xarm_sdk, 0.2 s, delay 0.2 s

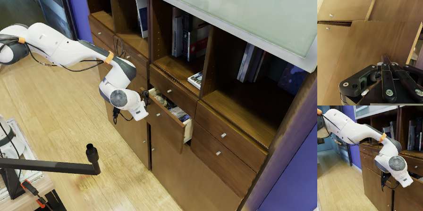R 653 -301 183, 65 30 -70, 62 31 72, 0. Camera 102 -1038 1056, 47 55 -69, 76 -64 0
arm.set_servo_cartesian([653.3, -300.6, 182.9, 134.3, 0.8, 115.9])
arm.set_gripper_position(0)

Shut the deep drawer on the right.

arm.set_servo_cartesian([713.9, -303.5, 178.6, 135.2, -0.3, 115.4])
arm.set_gripper_position(2)
